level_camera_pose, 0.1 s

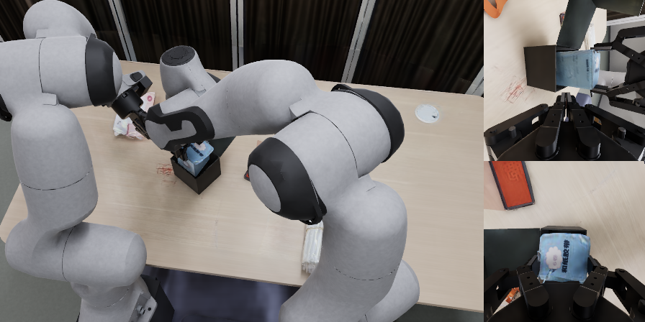R -133 957 648, 0 100 0, -65 0 -76, 69. L -228 973 676, 64 53 -56, 40 -85 -35, 2. Camera 1106, -1 85 53, 100 1 0
R467739412500600500435500424069 L443743419564553444540415465002

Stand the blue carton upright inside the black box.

R467742412500600500435500424059 L443743419564553444539415465000
